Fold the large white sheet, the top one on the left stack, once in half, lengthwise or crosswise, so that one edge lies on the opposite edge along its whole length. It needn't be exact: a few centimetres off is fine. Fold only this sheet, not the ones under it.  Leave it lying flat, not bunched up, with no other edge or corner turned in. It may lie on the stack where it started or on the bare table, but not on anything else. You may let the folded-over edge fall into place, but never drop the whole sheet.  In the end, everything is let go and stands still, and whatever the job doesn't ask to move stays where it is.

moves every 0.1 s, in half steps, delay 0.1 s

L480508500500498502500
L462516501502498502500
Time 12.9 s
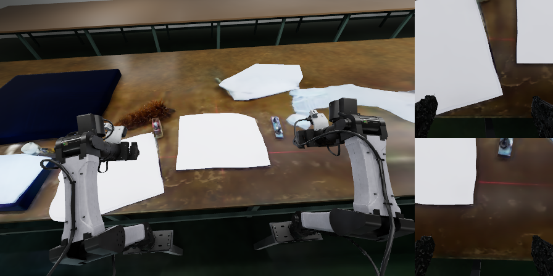C551 R601638356494589546600504506094 L417638342500588548600497506094

L428532502503496506495
L405540506507498509495
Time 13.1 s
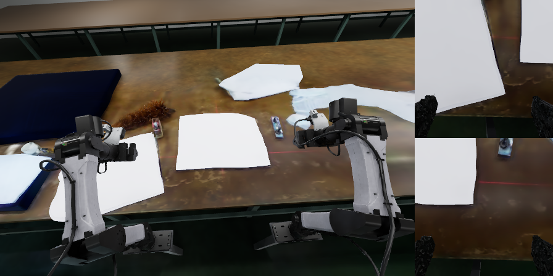C551 R601638356494589546600504506094 L415639341499589546600498507094

L385544510513502511492
L374542518517504513494
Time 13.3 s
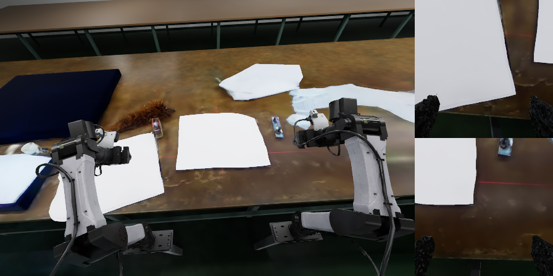C551 R601638356494589546600504506094 L404645339494590544599500514089

L368544523519506516492
L365548531519508516495
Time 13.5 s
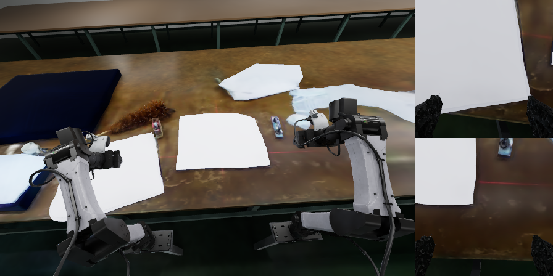C551 R601638356494589546600504506094 L394650338490589545598502518084

L361550533519510518493
L357550530519508518495
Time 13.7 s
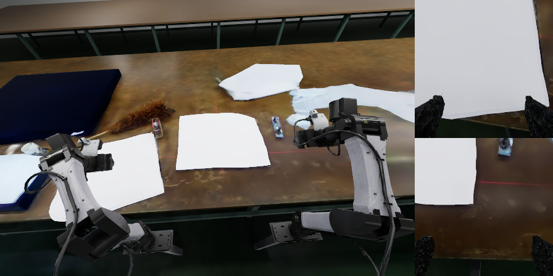C551 R601638356494589546600504506094 L382655338487588546598505520080

L355548530520508520492
L355548530520508520494
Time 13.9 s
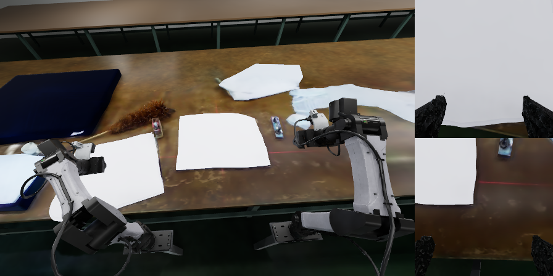C551 R601638356494589546600504506094 L371661339483587547597507521075

L353548528520506520492
L351548528518506520495
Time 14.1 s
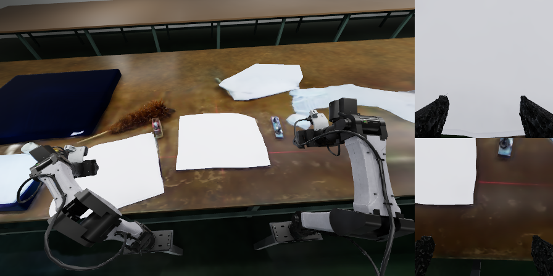C551 R601638356494589546600504506094 L359666339480585548597510523070

L349546528518504522493
L345538527520504524495
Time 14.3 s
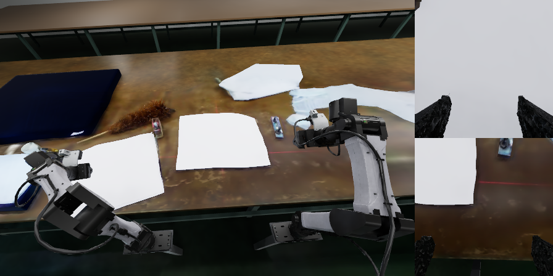C551 R601638356494589546600504506094 L351671339478584549596511524067

L339526531522502526492
L335520528522502528495
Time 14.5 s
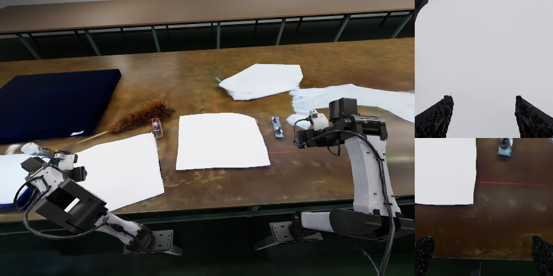C551 R601638356494589546600504506094 L337680339475583550596513526062

L337522527520500526493
L342528523520500526495
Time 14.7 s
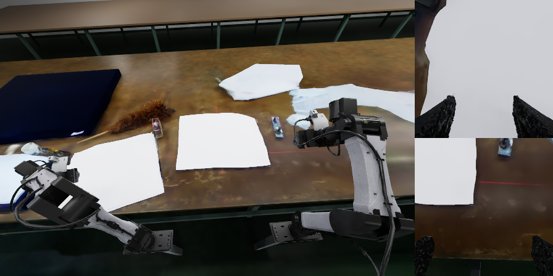C551 R601638356494589546600504506094 L325684340470581551594517529057

L348536515516502519494
L353542508515502517500
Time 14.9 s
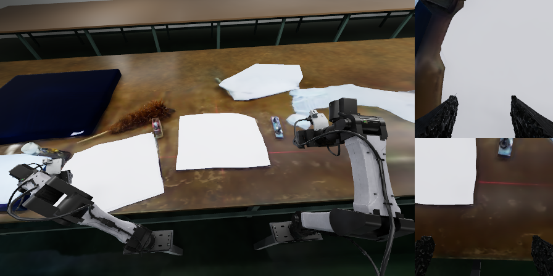C551 R601638356494589546600504506094 L313689341466578552593520531053

L372542499511504511500
L394542493508506505500
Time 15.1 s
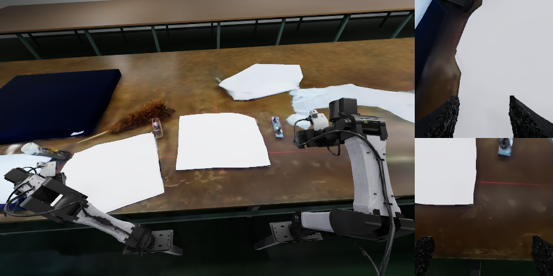C551 R601638356494589546600504506094 L304693341463577553592522533051

L422534494506508500500
L447534492504508496500
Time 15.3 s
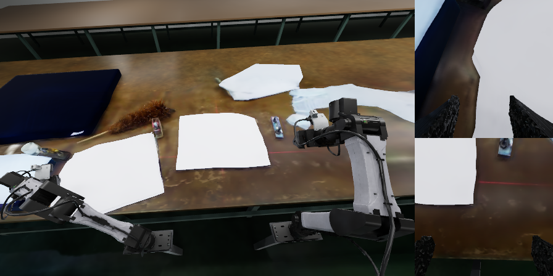C551 R601638356494589546600504506094 L291697339460574553591525534051

L477532492503508492500
L490530495503508490500
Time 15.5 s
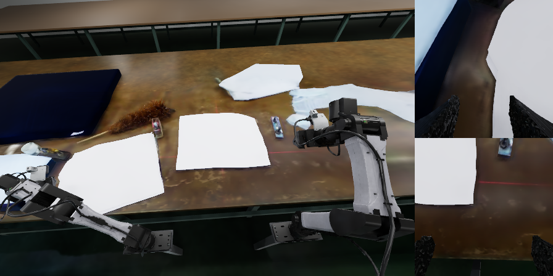C551 R601638356494589546600504506094 L286699338459574554590526534051

L502520500503508490500
L506512502505508492500
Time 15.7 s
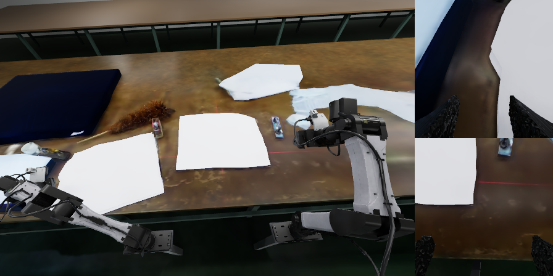C551 R601638356494589546600504506094 L284701338459574553591525534051

L508510503505508492500
L508510503505506492500
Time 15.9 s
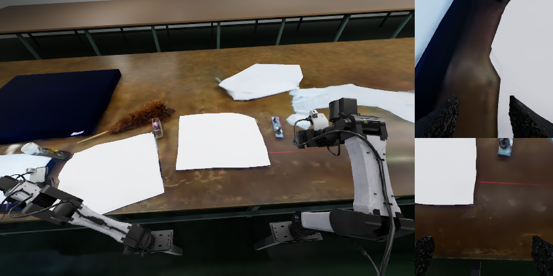C551 R601638356494589546600504506094 L284701338460574553591525534051

L506510502504506494500
L506510500504506494500
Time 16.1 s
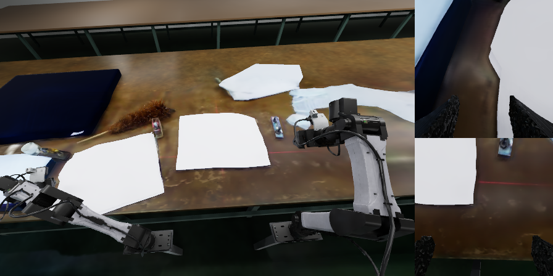C551 R601638356494589546600504506094 L284701338461574554591524533051

L506510500502506494500
L504506500
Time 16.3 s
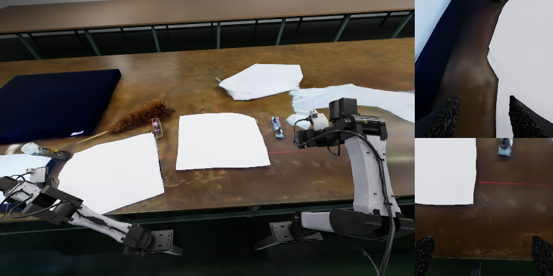C551 R601638356494589546600504506094 L285702338462574555592523532051

L504502502
L504500502
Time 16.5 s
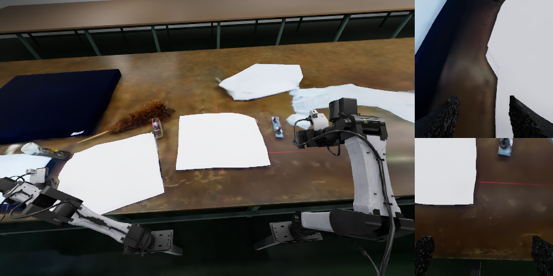C551 R601638356494589546600504506094 L285702338464575556592522532051

hold
hold
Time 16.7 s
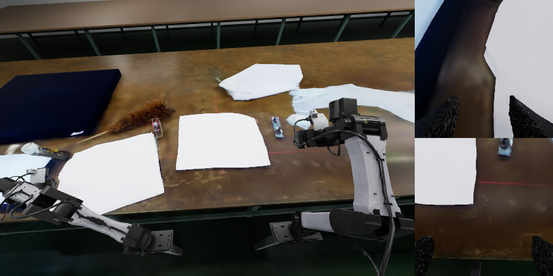C551 R601638356494589546600504506094 L285703338464575556593521531051

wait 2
L498506500502500498500
L498512498502500494500
L497524494503500490500
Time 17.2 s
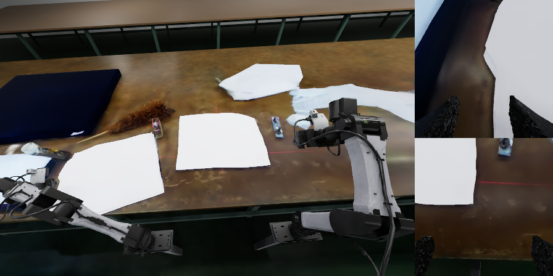C551 R601638356494589546600504506094 L285703338465575556593521531051

L499538490503500486500
L503546488503500484500
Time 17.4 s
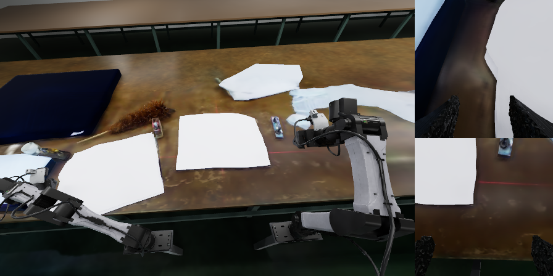C551 R601638356494589546600504506094 L284704339466574557593520531051

L507548491503500486500
L506540497503500488500
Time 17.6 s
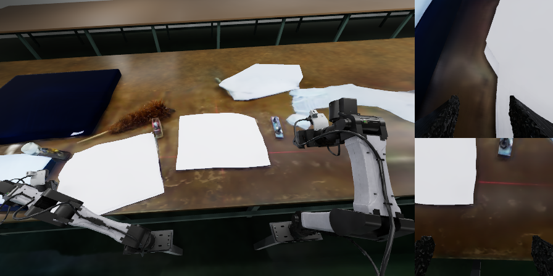C551 R601638356494589546600504506094 L284707338468575558594516531051

L504530500503500492500
L502524500502500494500
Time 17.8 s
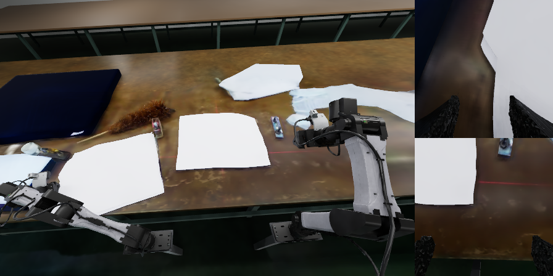C551 R601638356494589546600504506094 L285710337470576558594514531051

L504520498
L502518498
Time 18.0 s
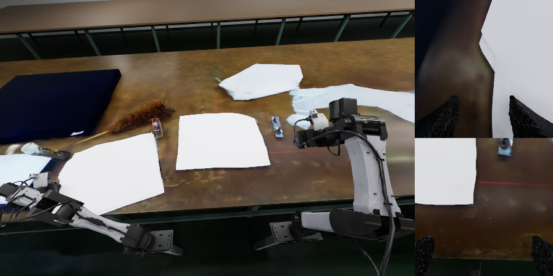C551 R601638356494589546600504506094 L285712338471576558594513530051

L502520498
L502520498
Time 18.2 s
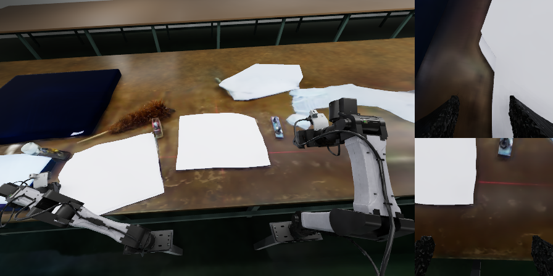C551 R601638356494589546600504506094 L285712338471576559594513530051

L502520498
L502520498
L502518496
L502518496
L502518498
L502518496
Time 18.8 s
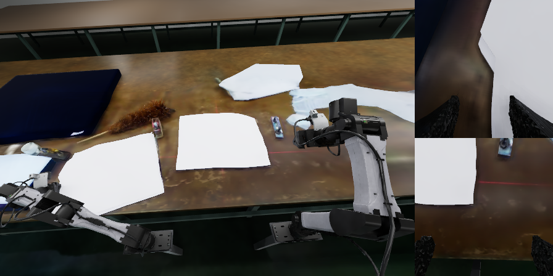C551 R601638356494589546600504506094 L285712338471575559595512530051

L502516496
L502516496
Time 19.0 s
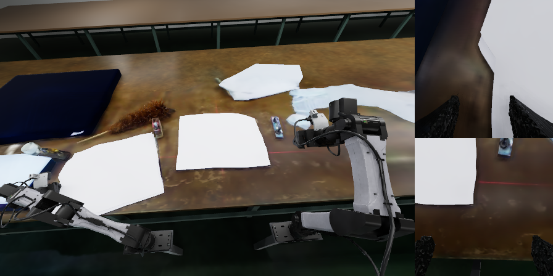C551 R601638356494589546600504506094 L285712338471575560595512530051

L502514496496498496500
L502514496496496496500
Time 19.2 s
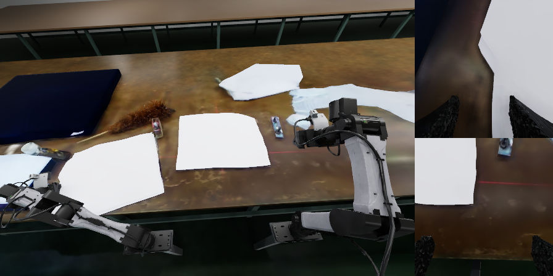C551 R601638356494589546600504506094 L285712338471574560595512530051

L502512496496496496500
L502512496
L502512496
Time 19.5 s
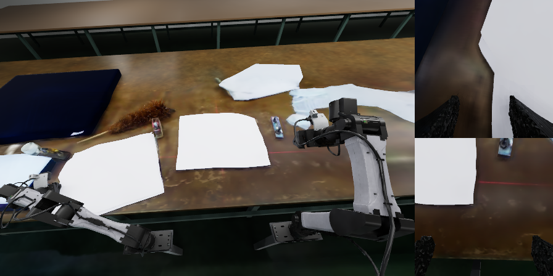C551 R601638356494589546600504506094 L285712338471574560594512531051

L502510496
L504510498
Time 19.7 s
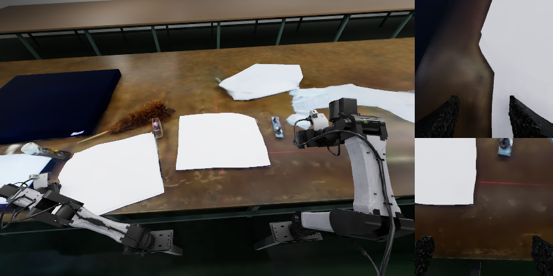C551 R601638356494589546600504506094 L285712338471574560594511531051

L504510496
L502508496
L502508496
L502508496
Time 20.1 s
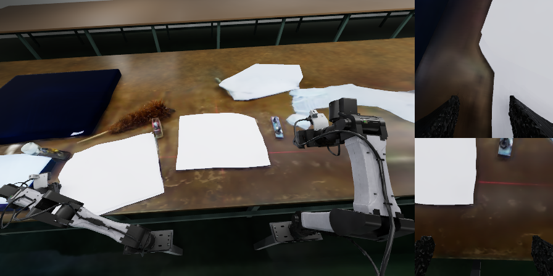C551 R601638356494589546600504506094 L285712338471574560594511531051

L502506496
L502508496
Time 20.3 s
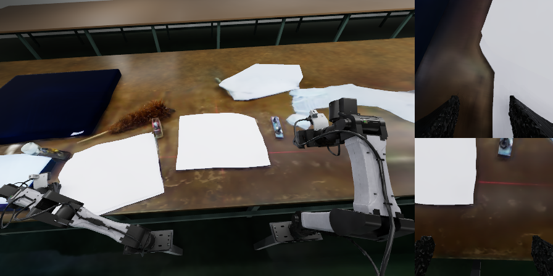C551 R601638356494589546600504506094 L284712338471574560594511531051

L502508496
L502506496
L500506496
L502506496
L502506496
L502506496
L502506496
L502506496498500500460
L502506496498500500460
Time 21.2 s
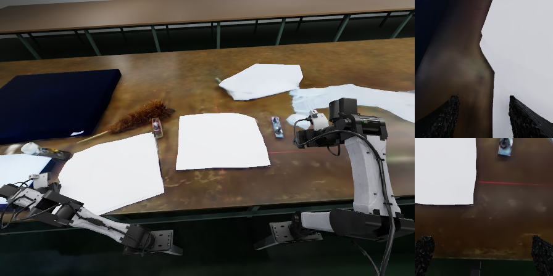C551 R601638356494589546600504506094 L284712338471574560594511531042

L500506496498500500469
L510504501500504494488
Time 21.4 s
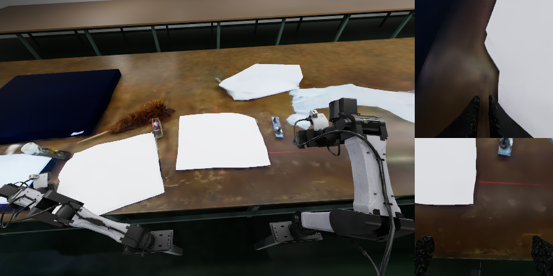C551 R601638356494589546600504506094 L283713337469575558594514532011

L514502503502504494493
L512500503502504494493
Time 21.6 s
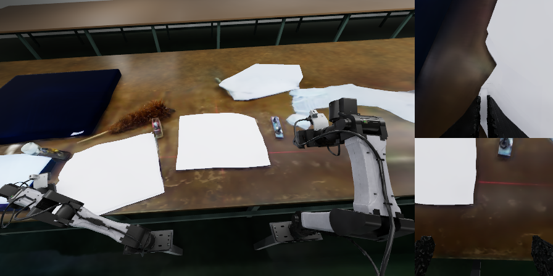C551 R601638356494589546600504506094 L283713337468575558594514532009

L512502503502504494493
L512502503502504494493
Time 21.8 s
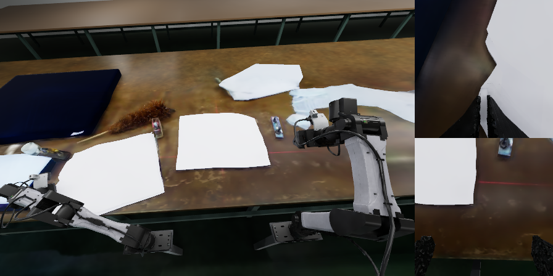C551 R601638356494589546600504506094 L283713337469575558594514532009

L512500503
L510502503
L510502503
L510502503
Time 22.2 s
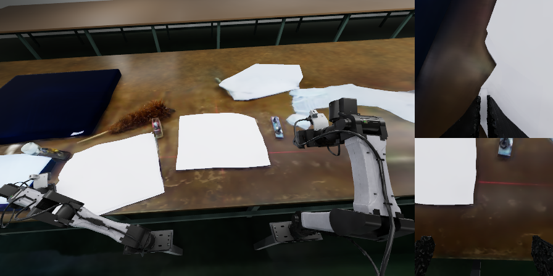C551 R601638356494589546600504506094 L283713337469575558594514532009

L510502503
L508502503
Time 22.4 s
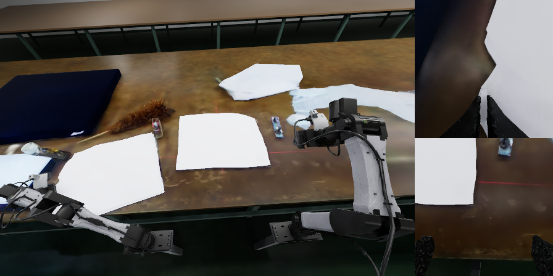C551 R601638356494589546600504506094 L283713337470575559594513532009

L508502503
L508502503
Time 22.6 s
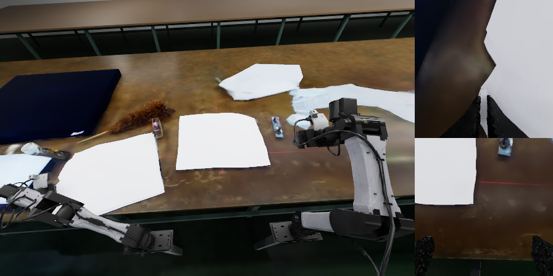C551 R601638356494589546600504506094 L283713337470575559594513531009

L506502502
L504502500
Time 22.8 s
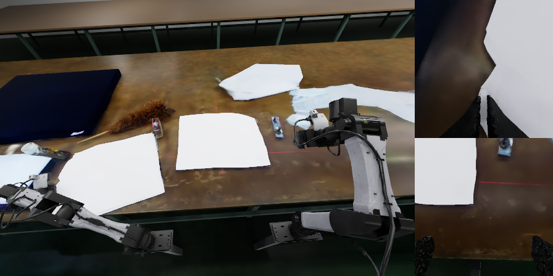C551 R601638356494589546600504506094 L284713337470575559594513531009

L504502500
hold
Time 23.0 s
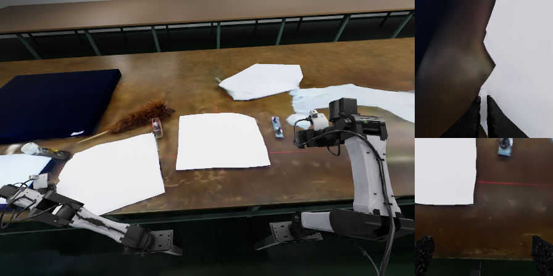C551 R601638356494589546600504506094 L284713337471575559594512531009

hold
L502486500498498502493
L500470498498498506493
L496440496495498510493
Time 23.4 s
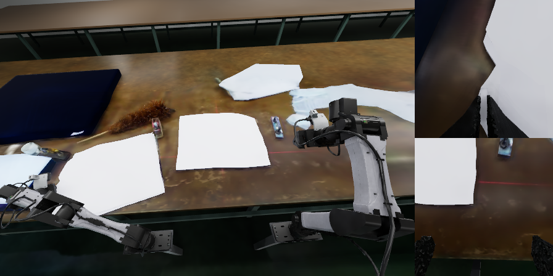C551 R601638356494589546600504506094 L284713337471575559594512531008

L492410495495498516493
L488372495494498524493
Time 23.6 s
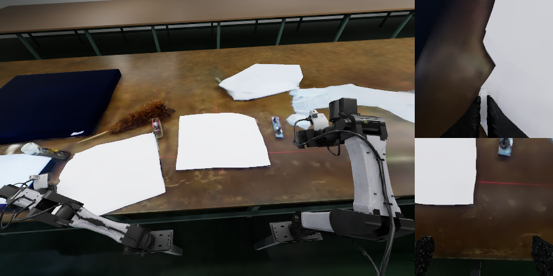C551 R601638356494589546600504506094 L285713337472576559595510531008

L484336497491498531493
L480300504493498540493
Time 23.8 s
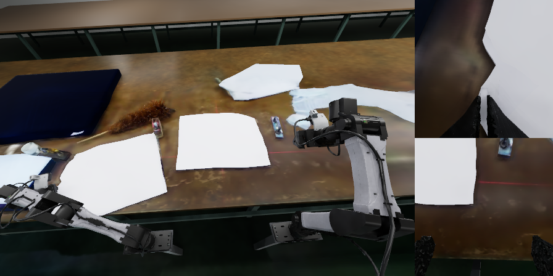C551 R601638356494589546600504506094 L287713336474577558595508531008

L475268514498500550493
L475238530503504558493
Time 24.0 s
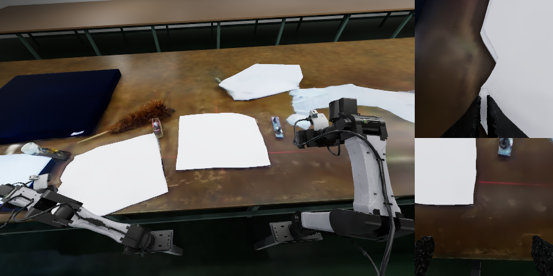C551 R601638356494589546600504506094 L290711332477583552594506532008

L479216540507506563493
L488222545511508563493
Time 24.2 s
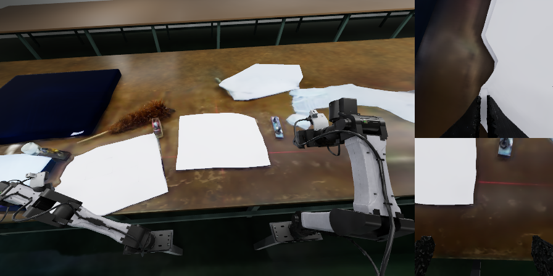C551 R601638356494589546600504506094 L291703332475584549594509533008

L494240546511508561493
L497272536509506557493
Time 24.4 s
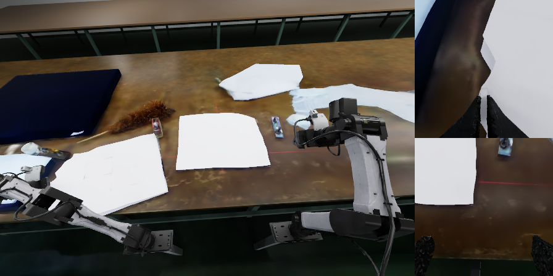C551 R601638356494589546600504506094 L293691335472582550594514531008

L490300525510502553493
L481328514508498551493
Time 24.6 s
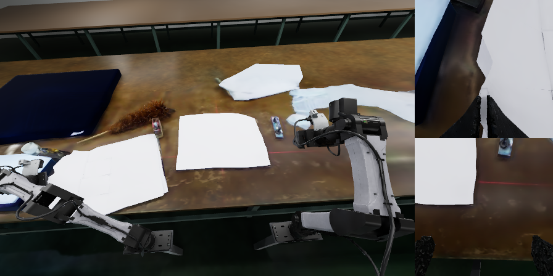C551 R601638356494589546600504506094 L296685337471581551595516528008

L473342510510496549493
L465348509510496549493
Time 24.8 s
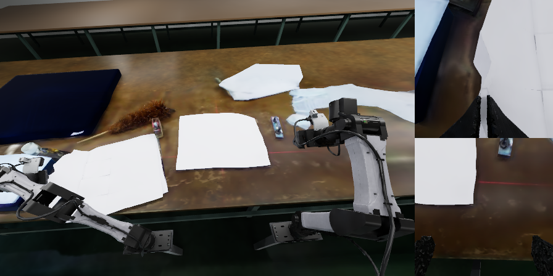C551 R601638356494589546600504506094 L299681338472582550595516527008

L459348511512498551493
L457350512514498551493
